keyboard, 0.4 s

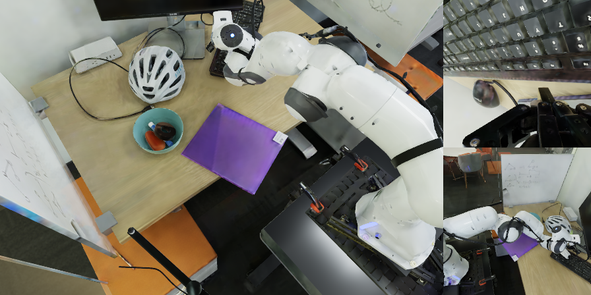R -16 945 991, -15 70 70, -67 45 -59, 1. Camera 987, 1 89 46, 100 -1 0

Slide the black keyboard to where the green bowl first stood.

> d4 f4 s1 x1
